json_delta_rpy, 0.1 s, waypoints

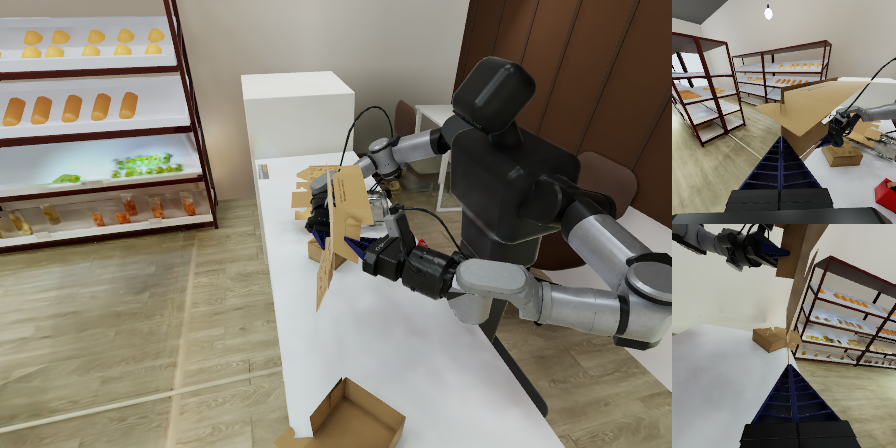R 484 -74 217, 17 98 -1, 94 -16 29, 2. L 476 147 406, 61 -79 0, -79 -61 0, 2. Camera 658 762 879, -20 -80 -56, -97 24 1

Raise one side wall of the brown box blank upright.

{"right": {"position": {"x": -1.0, "y": 1.4, "z": 0.1}, "rotation": {"roll": -0.2, "pitch": 0.0, "yaw": -0.5}, "grip": 0.00}, "left": {"position": {"x": 1.1, "y": 0.8, "z": -0.2}, "rotation": {"roll": 0.0, "pitch": 0.0, "yaw": 0.2}, "grip": 0.00}}
